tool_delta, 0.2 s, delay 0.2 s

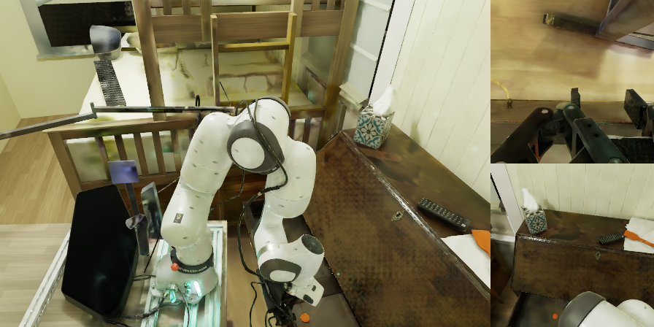R 103 1041 558, -24 97 -6, -24 1 97, 49. Camera 1015, 0 60 80, 100 0 0

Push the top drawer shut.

R450502491499497501499
